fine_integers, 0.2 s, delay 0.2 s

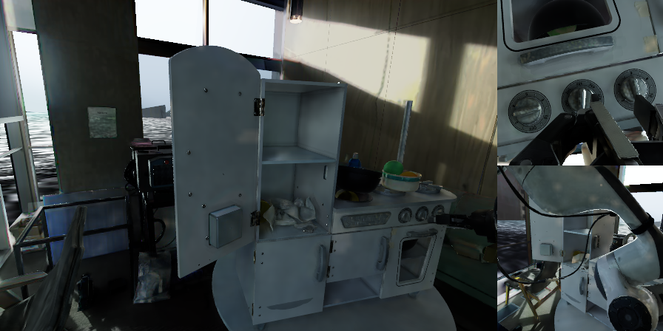R 425 -385 413, 92 -11 -37, 20 96 21, 41. Camera 56 496 746, 87 -45 -22, -45 -89 3
42474,-38539,41257,3358,19239,711,4084

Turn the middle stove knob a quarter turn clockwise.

40948,-41894,40867,3803,17602,833,4646
